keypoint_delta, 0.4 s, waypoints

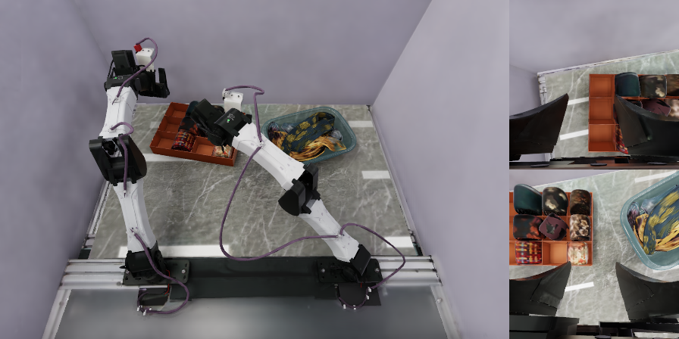R -65 667 535, 15 63 76, 98 -2 -18, 82. L -367 667 751, 14 58 80, 99 -1 -16, 82. Camera 858, 1 86 51, 100 -2 0

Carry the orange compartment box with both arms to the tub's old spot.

done
